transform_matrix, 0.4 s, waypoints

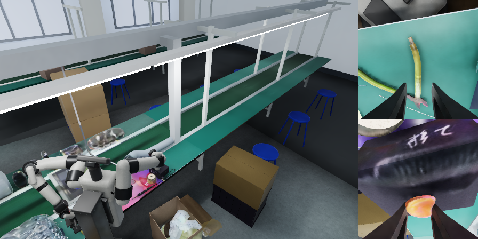R 543 -199 78, 25 -21 -94, 71 70 3, 27. L -56 223 46, 2 -5 -100, -69 72 -5, 29. Camera -748 -570 1439, 83 12 -55, 15 -99 0
right matrix: -0.658 0.709 0.254 0.543 0.678 0.704 -0.211 -0.199 -0.328 0.033 -0.944 0.078; gripper: 0.027
left matrix: -0.722 -0.692 0.022 -0.056 -0.692 0.721 -0.047 0.223 0.017 -0.049 -0.999 0.046; gripper: 0.029

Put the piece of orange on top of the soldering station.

right matrix: -0.665 0.701 0.257 0.544 0.674 0.712 -0.198 -0.194 -0.322 0.041 -0.946 0.070; gripper: 0.028
left matrix: -0.722 -0.692 0.023 -0.056 -0.692 0.720 -0.047 0.223 0.016 -0.050 -0.999 0.046; gripper: 0.030
